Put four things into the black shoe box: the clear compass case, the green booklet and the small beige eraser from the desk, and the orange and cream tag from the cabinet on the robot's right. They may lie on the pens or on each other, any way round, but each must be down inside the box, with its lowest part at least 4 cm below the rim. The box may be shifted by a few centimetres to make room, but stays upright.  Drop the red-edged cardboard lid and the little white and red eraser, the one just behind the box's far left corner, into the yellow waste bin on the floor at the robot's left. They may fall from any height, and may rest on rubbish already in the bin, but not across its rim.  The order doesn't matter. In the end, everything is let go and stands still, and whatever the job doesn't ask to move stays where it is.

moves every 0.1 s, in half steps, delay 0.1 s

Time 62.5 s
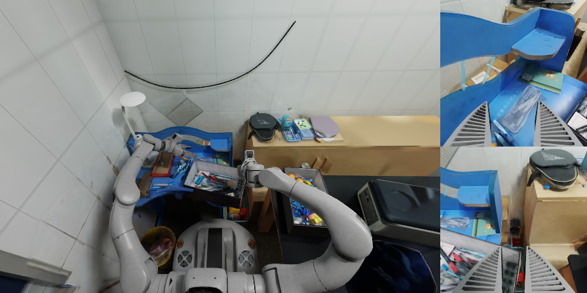C547 R525713406501574567600500498038e584642292 L447737458563568539554497416082e400665341

L514542508
L505536504
L507526501499504498500
L506520503
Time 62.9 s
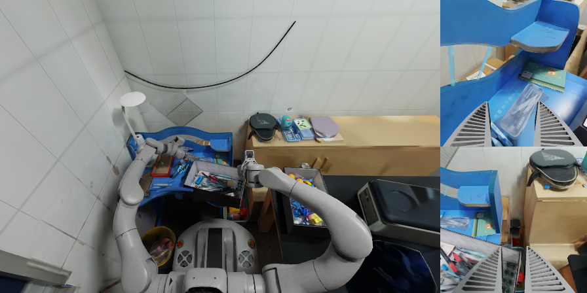C547 R525713406501574567600500498038e584642292 L449743460565566538553496415082e401670343

L507522501
L508518498499502498500
L506514499
L504510500
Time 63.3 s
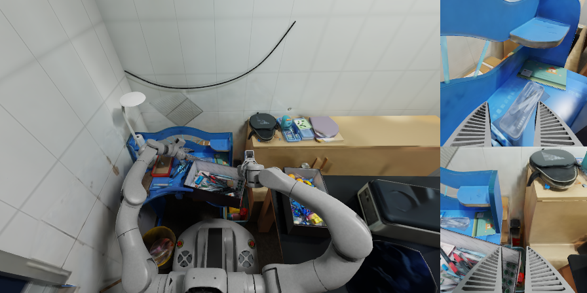C547 R525713406501574567600500498038e584642292 L450747460566566537552496415082e403673345

L504508500499502498500
L504510500
L506514499
L504508500
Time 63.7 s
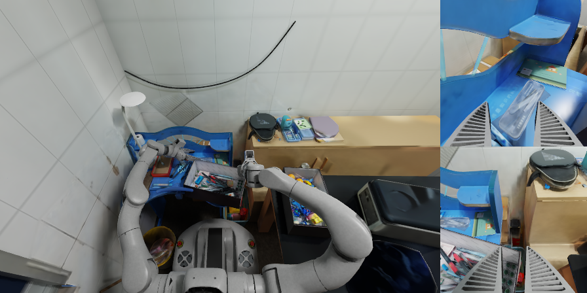C547 R525713406501574567600500498038e584642292 L451748460567566536551495414082e404675346

L503504501
hold
hold
hold
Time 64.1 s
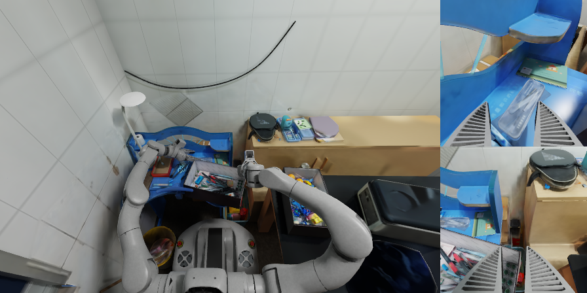C547 R525713406501574567600500498038e584642292 L451749460567565536551495414082e405676346

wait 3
L504502498500504500500
L507506496
L506508499e501506502
L508508498500502500500
L504512495
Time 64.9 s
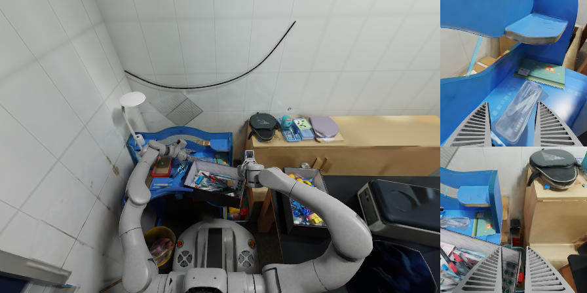C547 R525713406501574567600500498038e584642292 L452750459568565535549495413082e406677347

L506512494499504498500
L505504497e517512506
L503510501
L504508500
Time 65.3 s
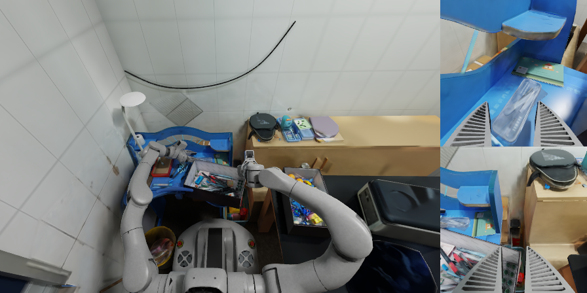C547 R525713406501574567600500498038e584642292 L453752459569565533548494412082e407679347

L504508500
L502508499
L500510500
L500512500
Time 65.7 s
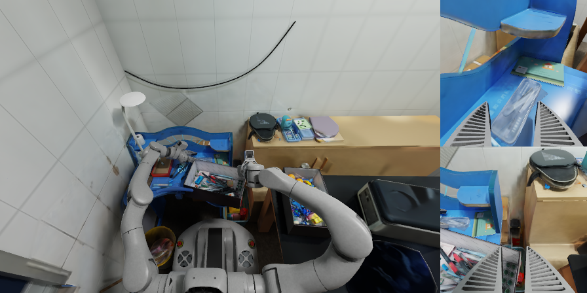C547 R525713406501574567600500498038e584642292 L454753459569565533547495412082e407680347

L500514500
L498512501
L497512499
L500512500
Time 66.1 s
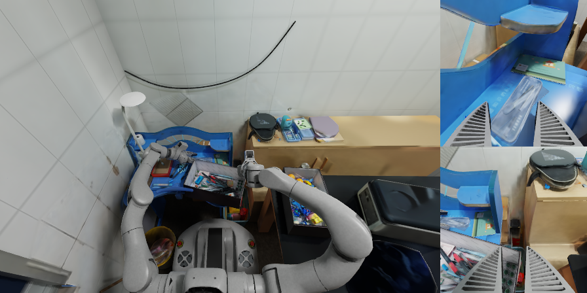C547 R525713406501574567600500498038e584642292 L454755459569565533547495412082e407680348

L500510500
L495504498500498500495
L491500496500494500495
L489496497500490500490
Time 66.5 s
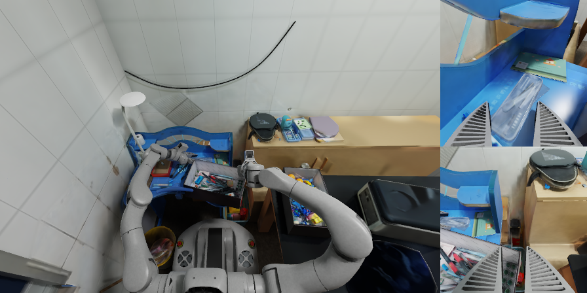C547 R525713406501574567600500498038e584642292 L454757458568565534548495413077e404679346

L489494497498486501490
L492496498498484501490
L494498497500484500494e449476473
L495500496500484500500e453484476
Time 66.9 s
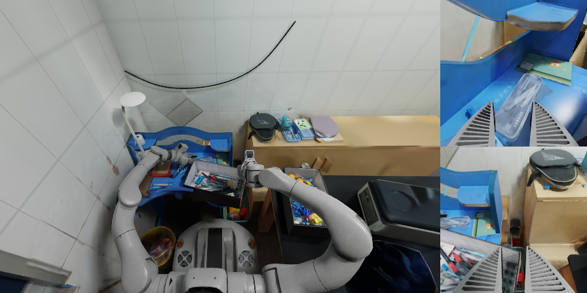C547 R525713406501574567600500498038e584642292 L453756459564564541557495418063e395673342

L493502495497484499500
L493502495497484499500
L493504495498484501500
L494504494498486501500
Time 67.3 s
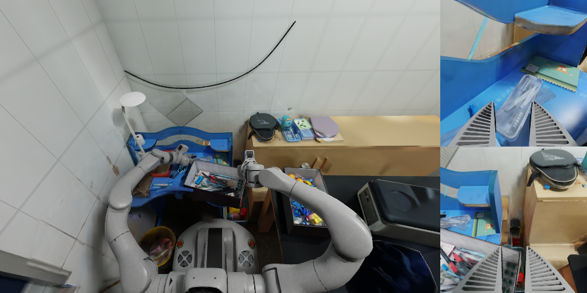C547 R525713406501574567600500498038e584642292 L453755459560564548566495425063e389670339

L496504493496490502500
L496506493496498502500
L498506492498506501500
L498504492498516501500
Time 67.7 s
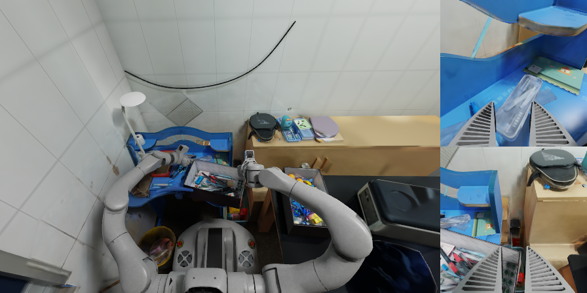C547 R525713406501574567600500498038e584642292 L453755458559565549567495426063e388670338

L498506492498520501500
L499508494500522500500
L500508491500522500500
L497508490499518503500
